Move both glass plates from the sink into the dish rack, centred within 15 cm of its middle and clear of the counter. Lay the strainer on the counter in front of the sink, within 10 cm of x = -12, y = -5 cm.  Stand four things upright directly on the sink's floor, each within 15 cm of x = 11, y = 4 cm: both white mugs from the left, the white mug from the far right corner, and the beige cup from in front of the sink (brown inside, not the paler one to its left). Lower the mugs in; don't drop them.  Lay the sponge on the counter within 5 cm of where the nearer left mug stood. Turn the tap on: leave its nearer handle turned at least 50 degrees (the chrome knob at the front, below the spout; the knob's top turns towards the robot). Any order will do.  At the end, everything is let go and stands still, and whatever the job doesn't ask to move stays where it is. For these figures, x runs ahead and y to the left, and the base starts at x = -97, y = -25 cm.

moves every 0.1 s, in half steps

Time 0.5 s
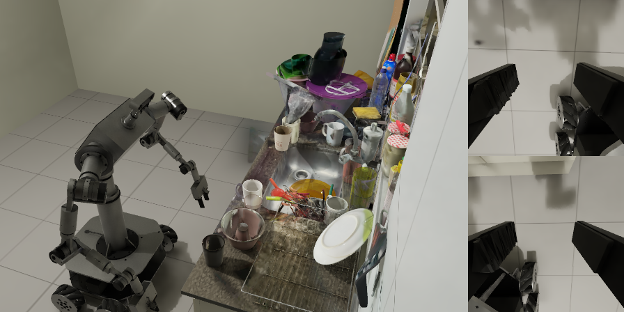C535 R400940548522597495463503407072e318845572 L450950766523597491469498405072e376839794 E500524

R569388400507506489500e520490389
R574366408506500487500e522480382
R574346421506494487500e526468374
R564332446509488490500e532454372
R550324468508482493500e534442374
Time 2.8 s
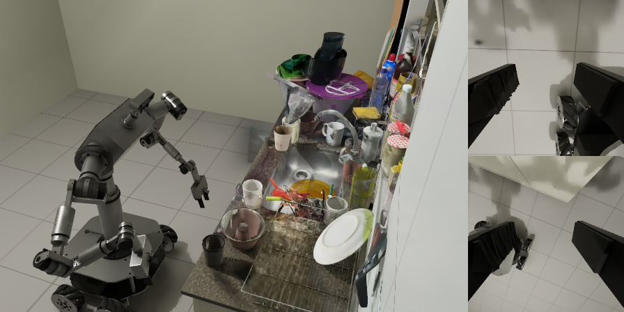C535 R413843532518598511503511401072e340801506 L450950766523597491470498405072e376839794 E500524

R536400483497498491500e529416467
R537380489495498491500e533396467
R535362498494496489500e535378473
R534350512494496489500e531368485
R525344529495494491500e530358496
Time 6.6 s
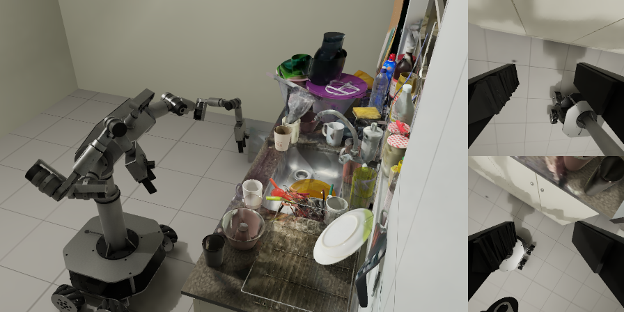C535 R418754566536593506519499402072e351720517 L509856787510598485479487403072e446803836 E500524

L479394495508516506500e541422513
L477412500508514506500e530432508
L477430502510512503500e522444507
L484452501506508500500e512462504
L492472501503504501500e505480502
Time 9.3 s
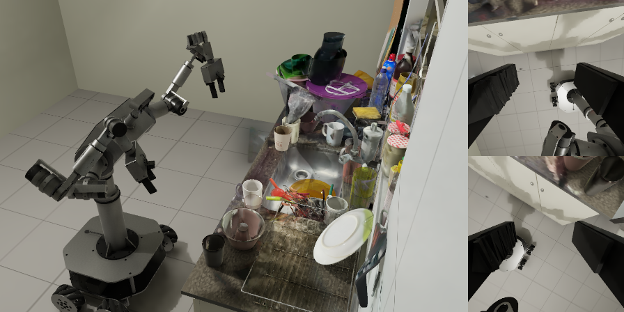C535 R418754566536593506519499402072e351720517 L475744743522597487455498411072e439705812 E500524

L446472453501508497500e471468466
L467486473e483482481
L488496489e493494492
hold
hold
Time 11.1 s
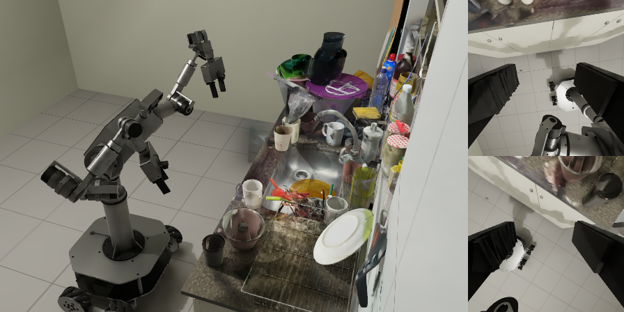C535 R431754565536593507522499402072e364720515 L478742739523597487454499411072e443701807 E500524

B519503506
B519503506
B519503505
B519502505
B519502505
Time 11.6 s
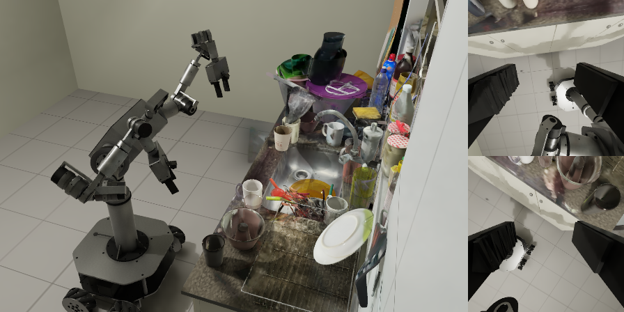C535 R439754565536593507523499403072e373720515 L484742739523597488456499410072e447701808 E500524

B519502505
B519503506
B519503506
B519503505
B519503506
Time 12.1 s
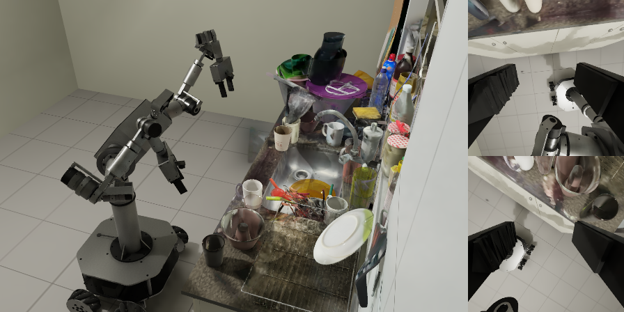C535 R447754565536593508524499403072e382720514 L490742740523597488457499410072e452701808 E500524

B519503506
B518503505
B518503505
B518503505
B519503505
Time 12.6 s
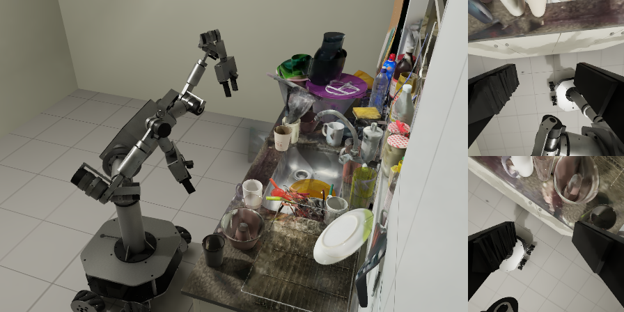C535 R455754566535593508526499403072e391720513 L495742741523597488458499409072e457701808 E500524

B519503506
B519502506
B519502505
B519502505
B519503505
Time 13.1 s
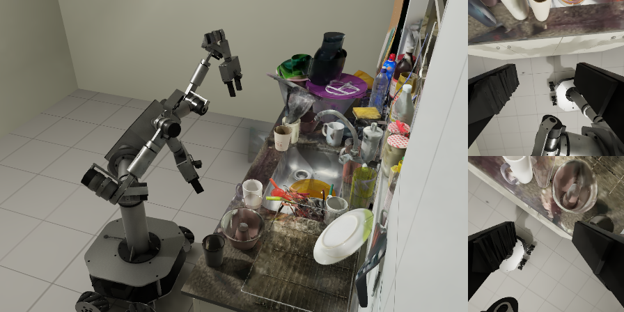C535 R463754566535593509527499404072e399720513 L501742742523597489459499409072e461701808 E500524

B519503505
B519503506
B519503506
B519503506
B519503506
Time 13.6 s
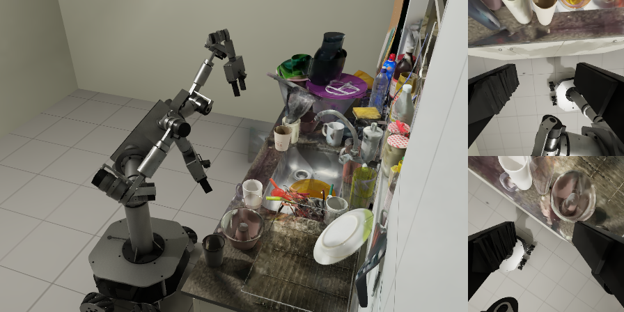C535 R471754567535593509528499404072e408720512 L506742743523597489461499408072e466701809 E500524

B519503505
B519503505
B519502505
B519502505
B519502506
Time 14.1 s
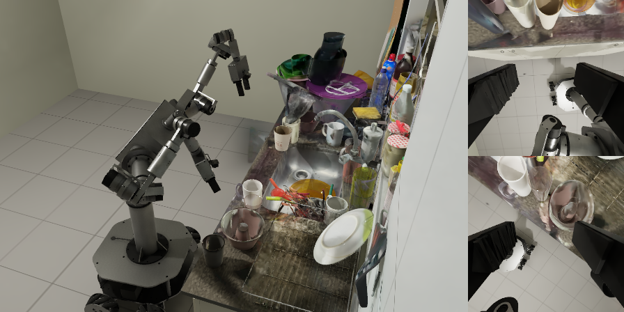C535 R478754567535593509529499404072e416720512 L511742744524597489462499408072e470701809 E500524

B518503506
B518503505
B518503505
B519503506
B519503506
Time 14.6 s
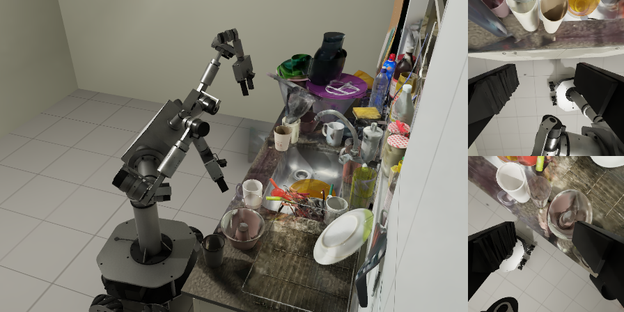C535 R486754568535593510531499405072e424720512 L517742745524597490463499407072e475701810 E500524

B519503505
B519503505
B519502506
B519502505
B519502505
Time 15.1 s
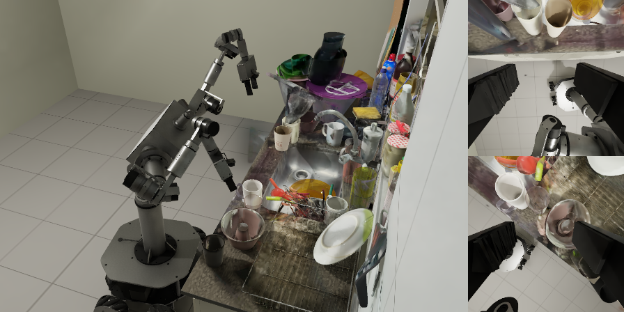C535 R494754569535593510532499405072e433720512 L522742746524597490464499407072e479701811 E500524

B519503506
B519503506
B519503505
B519503506
B519503505
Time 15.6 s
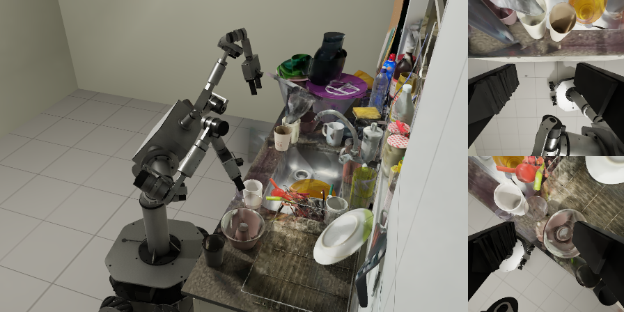C535 R501754570535593511533499406072e441720512 L527742747524597490465499406072e484701811 E500524

B519502505
B519502506
B519502506
B519503505
B519503505
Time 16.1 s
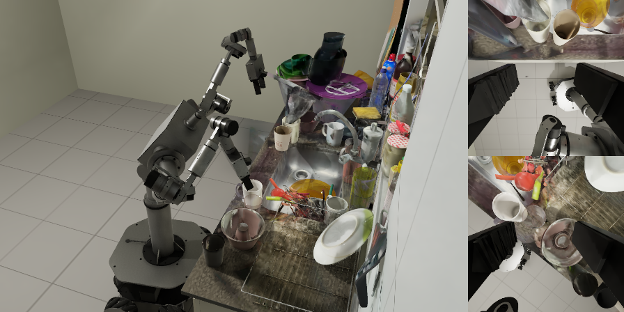C535 R509754570535593511534499406072e450720512 L533742749524597491467499406072e488701812 E500524

B519503505
B519503506
B519503506
B519503505
B519502506
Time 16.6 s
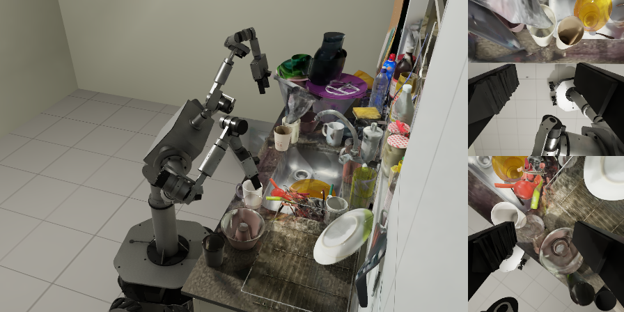C535 R517754572534593512536499407072e458720513 L538742750524597491468499405072e493701813 E500524

B519502506
B519502505
B519503505
B519503505
B519503505
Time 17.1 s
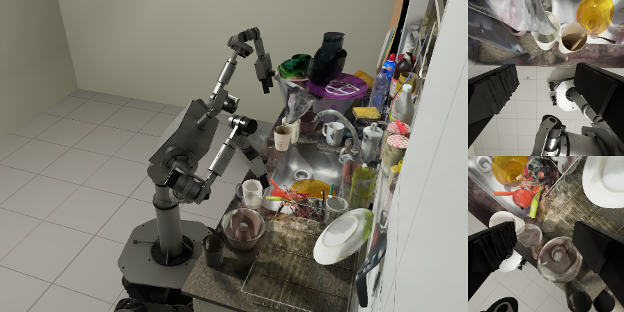C535 R524754573534593512537499407072e467720513 L543742751524597491469499405072e497701814 E500524

B519503506
B519502506
B519502506
B519502505
B519503505
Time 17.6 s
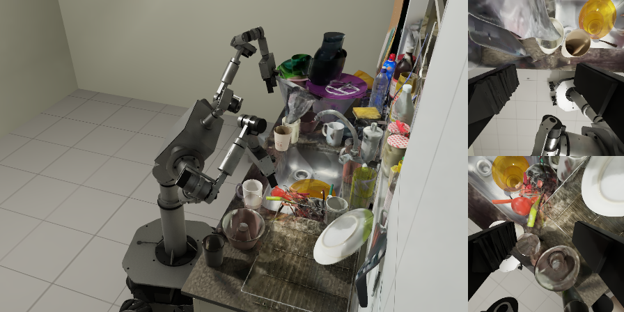C535 R532754574534593513538499408072e475720513 L548742753525597492471499404072e501701815 E500524

B519503505
B519503506
B514502504
B509501502
hold
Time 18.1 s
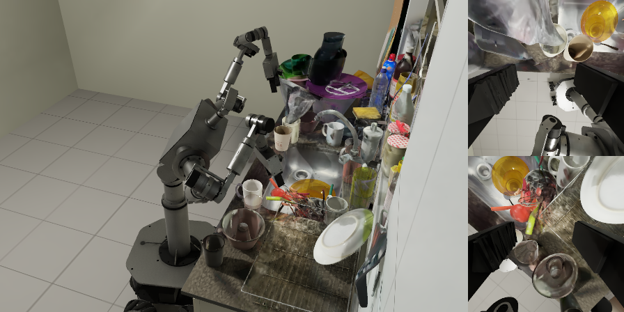C535 R538754575534593513539499408072e482720514 L553742754525597492472499404072e505701815 E500526

hold
hold
hold
E490590
E490590
E496544
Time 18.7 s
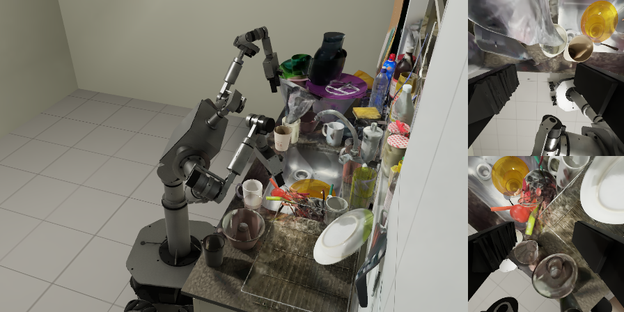C535 R538754575534593513539499408072e482720514 L553742754525597492472499404072e505701815 E498541

E499508
hold
hold
R507502505498498500500e503494506
R523508519492496499500e515482520
R544516534486492498500e532468539
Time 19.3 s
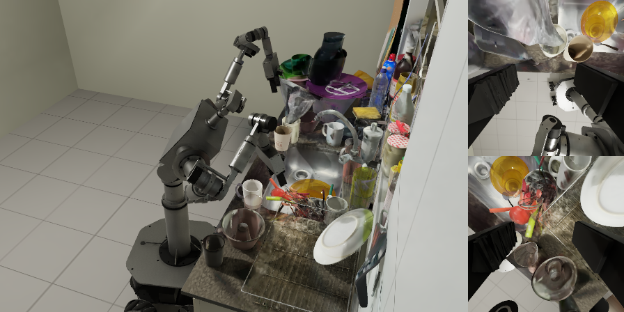C535 R540755577534593512540497408072e483719515 L553742754525597492471499404072e505701815 E498542

R563530551479484497500e547460557
R576548569473478498500e565456579
R580566585470472501500e580462597
R579590601470466503500e592474611
R573610614470460503500e598492620
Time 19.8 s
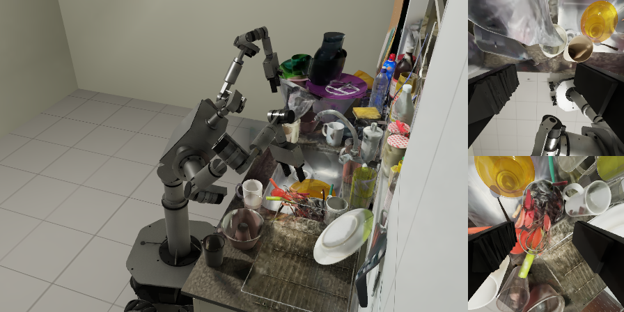C535 R563772600535593496562473427072e504710541 L553742754525597492471499404072e505701815 E498542

R555626621472454504500e599510624
R536638624477452508500e592528623
R515642619479454509500e583542617
R495638610485456508500e569550607
R480620592489462510500e552548585
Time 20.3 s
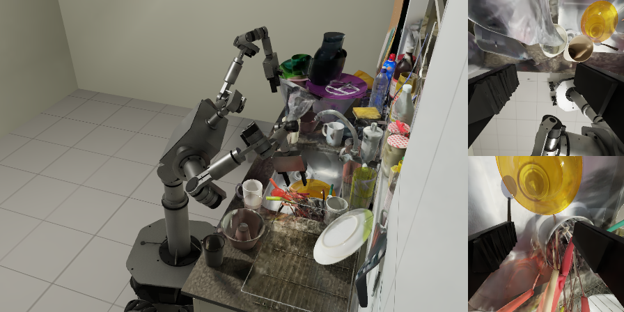C535 R569807632532594494588467466072e525717570 L553742754525597492472499404072e505701815 E498542

R478592568491470509500e536542565
R484554541497482505500e520526537
R492520515e506510511
R498504500
hold
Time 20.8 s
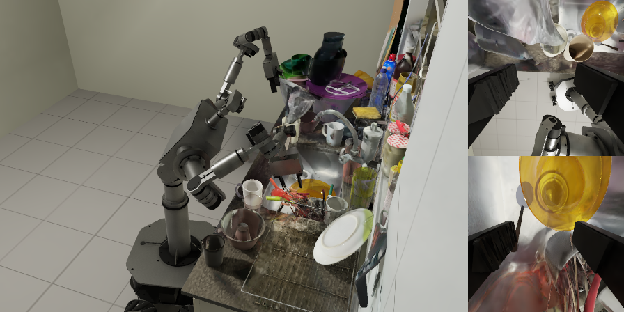C535 R567817640531595495592469477072e530722579 L553742755525597492472499404072e505701816 E498542

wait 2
R508510499500490498500e503504493
R521532495498462490500e508510472
R521552493497432482500e513516450
R505560495499416480500e512520435
R482554501500422484500e509520440
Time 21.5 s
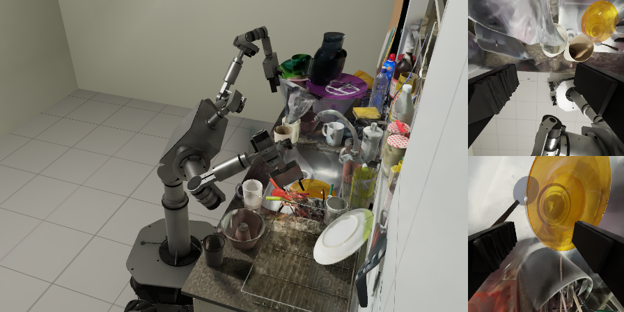C535 R570827641541590515586456527072e532725569 L553742755525597492472499404072e505701816 E498542

R480534499498450490500e504514461
R490514500499480496500e502506486
hold
hold
hold
hold
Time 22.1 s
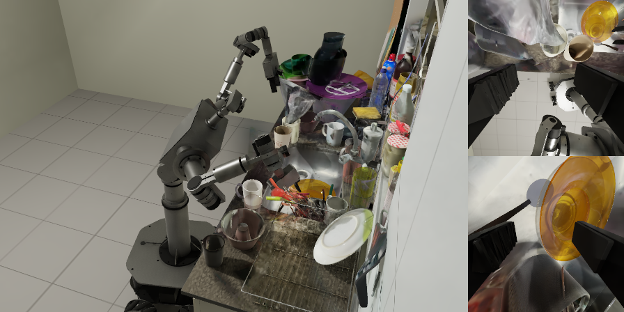C535 R568830641541589521579454541072e532727564 L553742755525597492472499404072e505701815 E498542

R504510499500502500460
R510520498500502500460
R508520499498500500484
R508520501498500500494
R509520503
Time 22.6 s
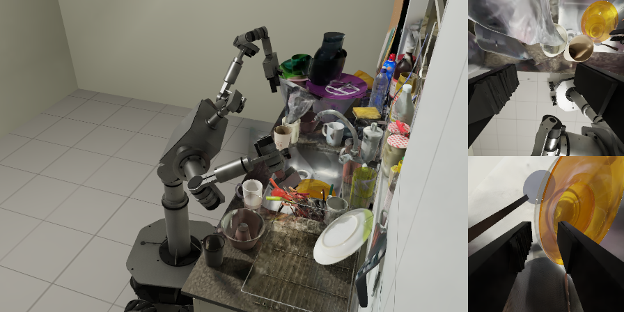C535 R570835641541589520579454540032e534729566 L553742755525597492472499404072e505701815 E498542

R507520503
R507516503
R507514503
R505512503
R502508502
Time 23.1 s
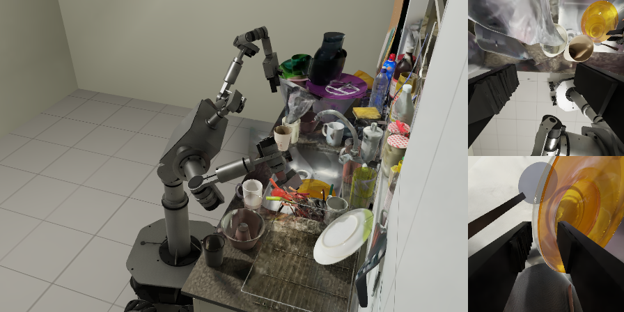C535 R572838642541589520579454540031e536732568 L553742755525597492472499404072e505701815 E498542

R500504500502500500469
R500502500502500500469
R500500500500500500489
R500500500498500500489
R500500500500498500489
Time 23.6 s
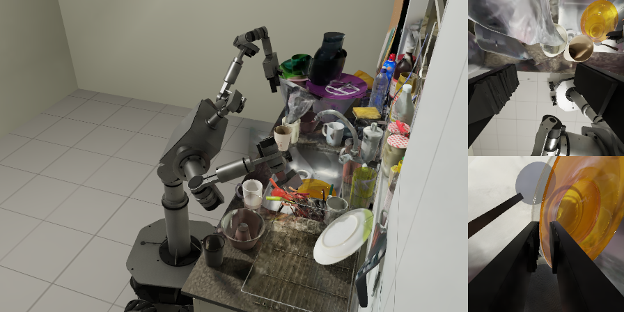C535 R572839642542589520579454539012e536732568 L553742755525597492472499404072e505701815 E498542

R500488498
R498476498
R500484500
R500484500
R498476498
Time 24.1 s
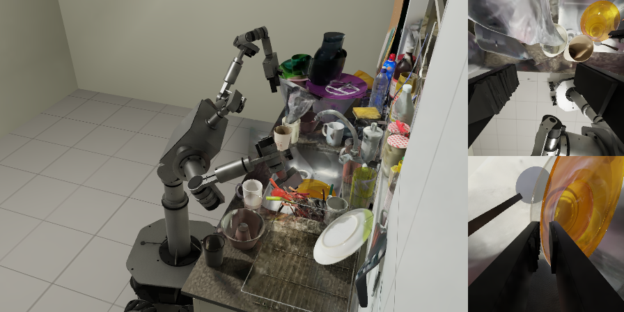C535 R572834642542589521579454540010e535730566 L553742754525597492472499404072e505701815 E498542

R498472500
R498482500
R500494500
hold
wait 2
R506480511500502500492e496492511
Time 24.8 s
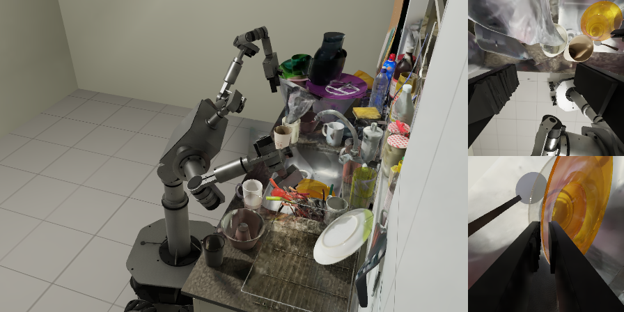C535 R572831642541589521579454540009e533727566 L553742754525597492472499404072e505701815 E498542

R512426539500506498492e486474526
R503372570e472456543
R481348586502500502494e463448550
R460360581503498504500e463452546
R464406554503498504500e473468533
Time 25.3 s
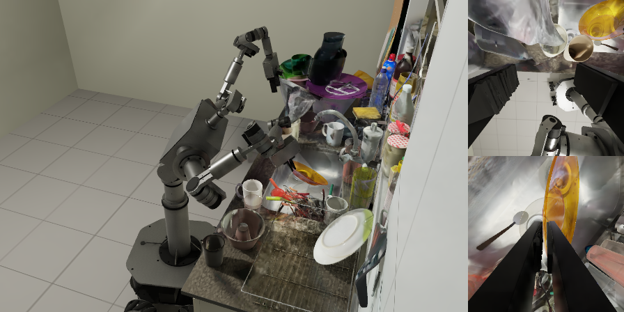C535 R566800659539590520581456538005e526718574 L553742754525597492472499404072e505701815 E498542

R483462523e488488512
R499494504
hold
hold
hold
R496484499500500498496e493492497
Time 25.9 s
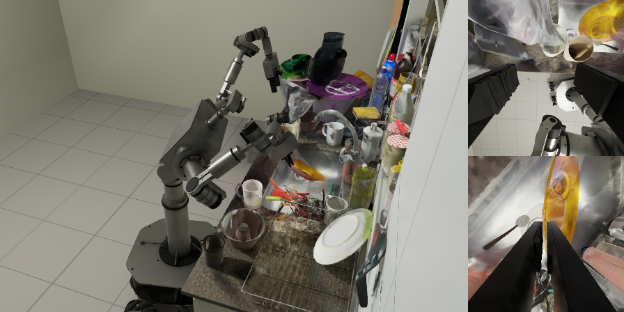C535 R565797660539590520581456539005e525716576 L553742754525597492472499404072e505701815 E498542

R487442494503502491496e474472486
R472392488506506485496e447450472
R456358478509508480496e425438461
R441344471511508476496e410436451
R431350462508508474496e402442452
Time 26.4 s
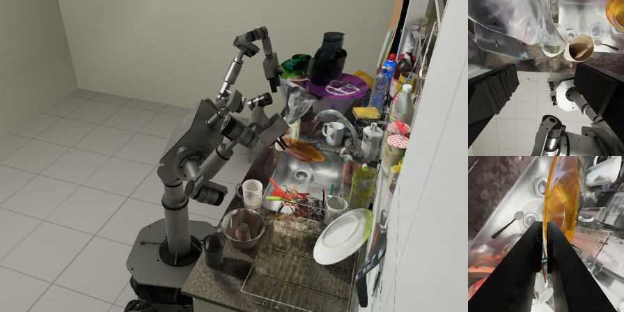C535 R556769655552583522576444532005e510704568 L553742755525597492472499404072e505701815 E498542

R429372462509508476496e406456456
R438404467507506481496e424470463
R462442479504504487496e452484477
R487478492501502496496e481494493
hold
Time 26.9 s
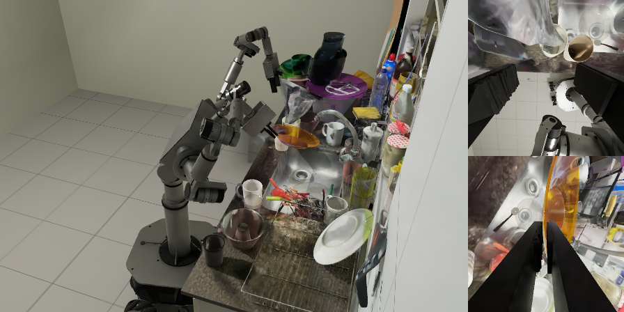C535 R543748648564574522569432525005e493697560 L553742754524597492472499404072e505701815 E498542

hold
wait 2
R505502493500504500496e498498498
R521508468498514500496e495498497
R540518433494530501496e491498495
R555524400492544503496e487496496
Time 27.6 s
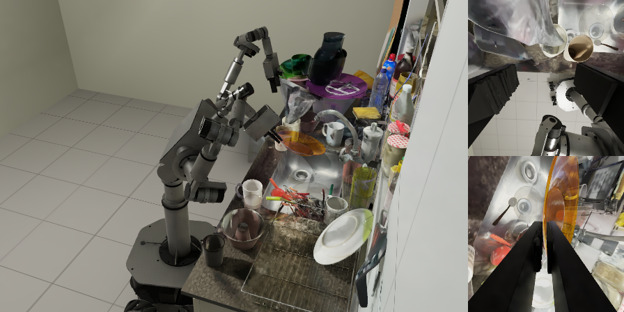C535 R549751637566575510573434515005e492696560 L553742754524597492472499404072e505701815 E498542

R561524371492554503496e485494492
R558522343490564502496e481494493
R548516318490572498496e479492493
R532506303489578496496e474492492
R511494296489580494496e473492494
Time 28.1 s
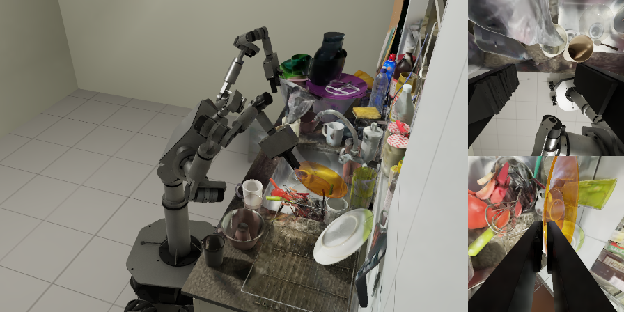C535 R561755590556573461568432472005e486695557 L553742754524597492472499404072e505701815 E498542

R488484293488582490496e471492494
R465474303488582486496e469492495
R445466316488580486496e471492496
R432462339488574486496e471492496
R426462362487566484496e471494498
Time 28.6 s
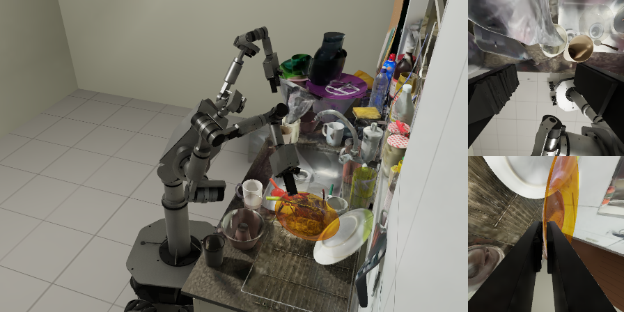C535 R548747540519561423524421443005e479693556 L553742754524597492472499404072e505701815 E498542

R424466386488558486496e473494498
R432470415490548489496e480496499
R449478443495534491496e484496501
R469486470497518494496e488498500
R488494490498506498496e496500501
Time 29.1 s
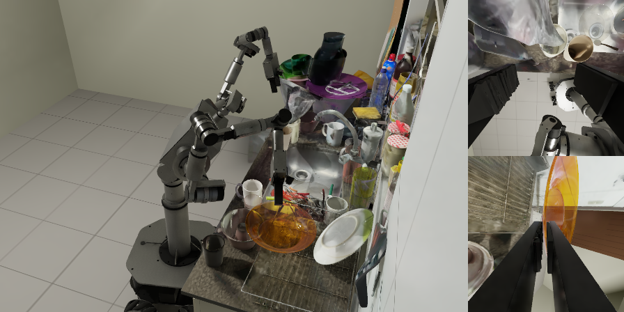C535 R535741523497555417499417445005e475692556 L553742754524597492471499404072e505701815 E498542

hold
hold
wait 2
R508512499e512502498
R532546495500504500496e546508495
R553590492498506500496e586518491
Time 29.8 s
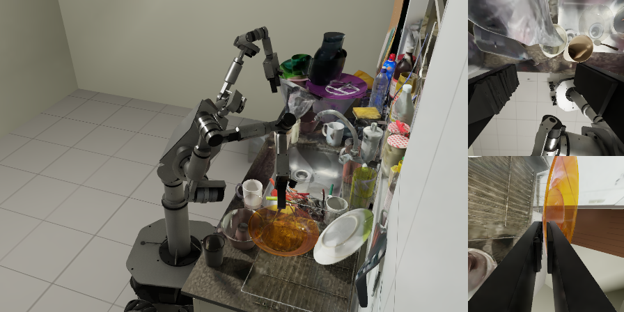C535 R537745522496555416496416445005e478692556 L553742754525597492471499404072e506701815 E498542

R561630490498508502496e611534486
R551656488501510504496e623548483
R532666485501512504496e619560481
R514654484501512504496e600562482
R500626486501510504496e576556484
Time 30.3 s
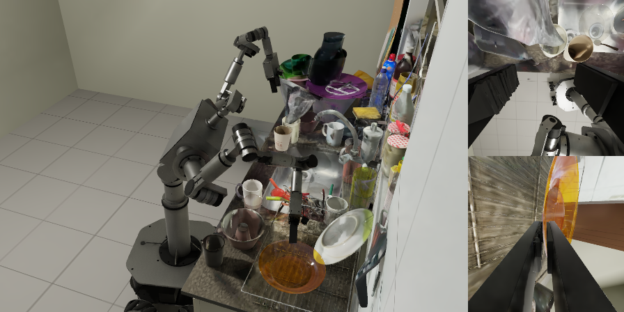C535 R550788519487555418490417446005e509706551 L553742754525597492471499404072e505701815 E498542

R493576491500506502496e543536489
R493528497e514512496
R498504498
hold
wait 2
R500510502
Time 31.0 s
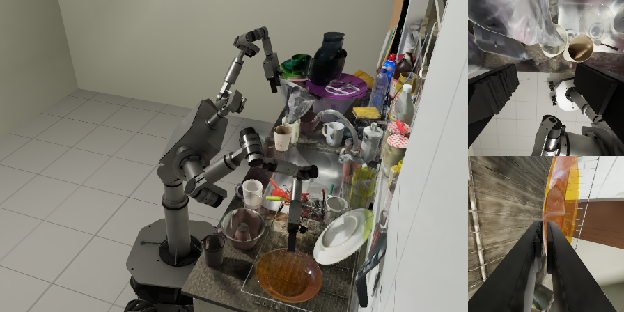C535 R549795518486555418490417446005e514710550 L553742754524597492472499404072e505701815 E498542

R500522502
R500518502
R500514500
R500516500
R500512500
